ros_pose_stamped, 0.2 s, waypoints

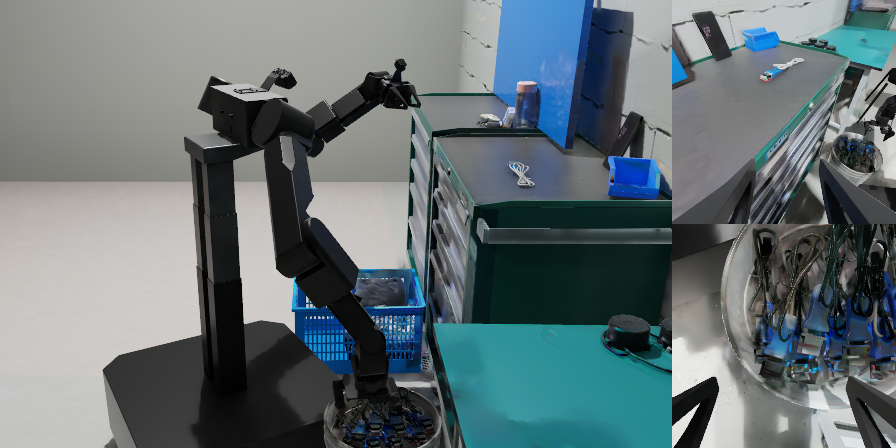R 158 -520 -459, 11 33 -94, 95 -31 0, 99. L 639 18 123, 11 -94 -31, -99 -12 0, 48. Base. Camera -568 -1711 509, 45 82 -34, 88 -48 0
right_pose: {position: {x: 0.1582, y: -0.5204, z: -0.4588}, orientation: {x: -0.798, y: -0.577, z: -0.142, w: 0.103}}
right_gripper: {position: 0.0993}
left_pose: {position: {x: 0.6388, y: 0.0183, z: 0.1232}, orientation: {x: 0.604, y: -0.538, z: 0.439, w: 0.390}}
left_gripper: {position: 0.0482}
base: {forward: 0.0000, left: 0.0000, turn_left: 0.000}

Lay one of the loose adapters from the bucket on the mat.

right_pose: {position: {x: 0.1579, y: -0.5210, z: -0.4595}, orientation: {x: -0.797, y: -0.578, z: -0.145, w: 0.099}}
left_pose: {position: {x: 0.6387, y: 0.0179, z: 0.1231}, orientation: {x: 0.600, y: -0.536, z: 0.445, w: 0.393}}
left_gripper: {position: 0.0477}
base: {forward: 0.0187, left: -0.0090, turn_left: 0.024}
